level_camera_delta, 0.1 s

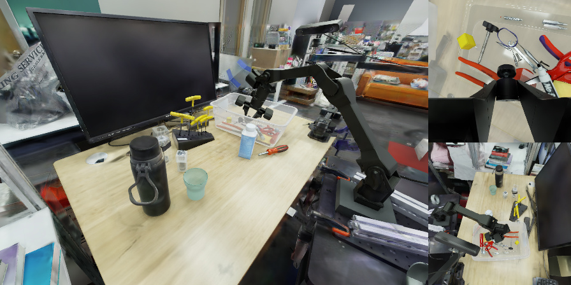R 195 375 809, -22 93 29, 91 30 -28, 25. Camera 463, 3 55 83, 100 -5 0

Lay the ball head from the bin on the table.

R502497498501501501475
